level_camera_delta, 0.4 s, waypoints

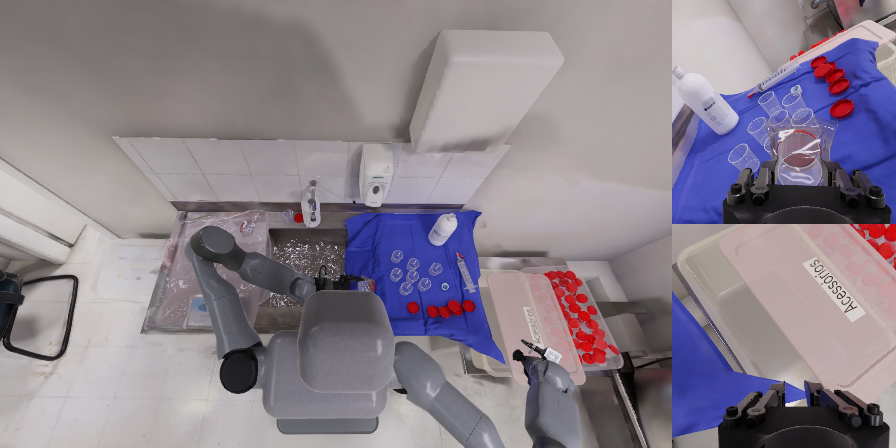R 740 1211 74, 29 92 28, 82 -8 -57, 22. L 139 1143 326, 86 48 18, -7 46 -88, 46. Camera 1637, 2 88 47, 100 -2 0

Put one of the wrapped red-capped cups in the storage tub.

R451498619517460492501 L501499499500500500498
